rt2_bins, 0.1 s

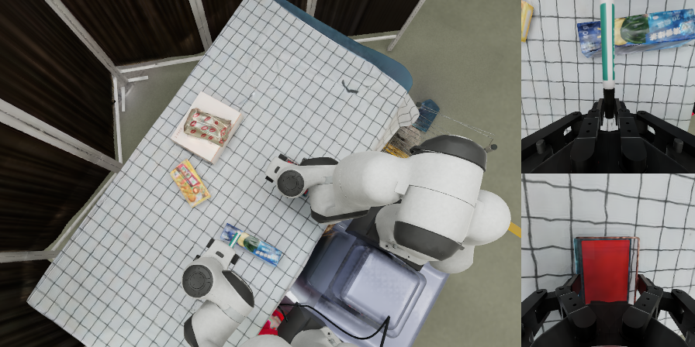R 364 -187 28, 1 -25 -97, 6 -97 25, 78. L 398 204 131, 0 0 -100, -100 -7 0, 15. Camera 334 45 1283, 11 -13 -99, -81 -59 -1

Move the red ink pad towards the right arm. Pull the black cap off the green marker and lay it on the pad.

0 128 128 128 128 128 128 81 128 128 128 128 128 128 255
